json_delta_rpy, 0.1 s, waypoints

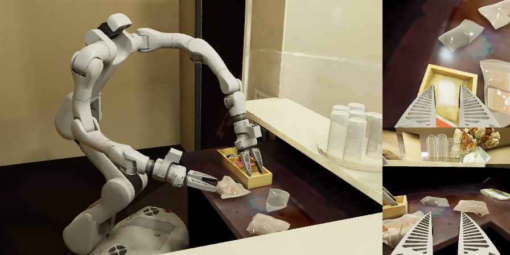R 565 -296 112, 94 24 -25, 25 -97 2, 63. L 677 -5 50, 37 -26 -89, -58 -81 -1, 57. Camera 973 -1670 870, -32 88 -34, 94 34 0

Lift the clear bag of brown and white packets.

{"right": {"position": {"x": -11.2, "y": 4.7, "z": -0.6}, "rotation": {"roll": 9.1, "pitch": 1.2, "yaw": 0.6}, "grip": 0.54}, "left": {"position": {"x": -1.3, "y": -2.0, "z": 35.1}, "rotation": {"roll": 0.0, "pitch": 0.3, "yaw": 0.5}, "grip": 0.49}}
